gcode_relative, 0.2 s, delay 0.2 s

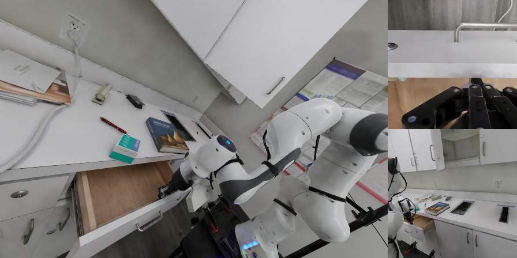R 364 323 -60, 12 -1 -99, 2 100 0, 0. Camera 243 687 356, 46 -84 -29, -59 -53 60

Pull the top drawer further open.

G91 G1 X0.1 Y0.0 Z0.4 A0.0 B0.0 C0.0 S0.0
